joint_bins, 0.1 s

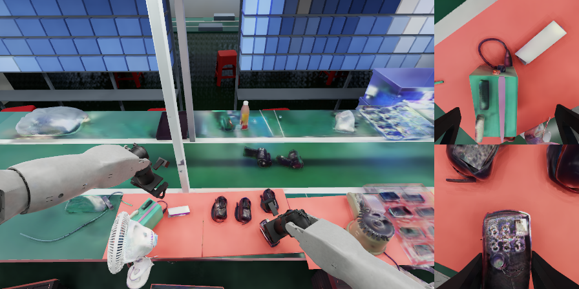R joints -21 -36 47 88 -52 -54 -13, 573 -146 65, 36 20 -91, 47 -89 -1, 45. L joints 79 46 -110 -71 82 54 9, 674 317 170, 9 -6 -99, -52 -86 0, 89. Torso joints -238. Base. Camera 156 58 868, 76 1 -66, 1 -100 0

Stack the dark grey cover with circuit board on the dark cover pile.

128 128 128 128 129 129 128 0 128 128 128 128 128 128 128 255 128 128 128 128
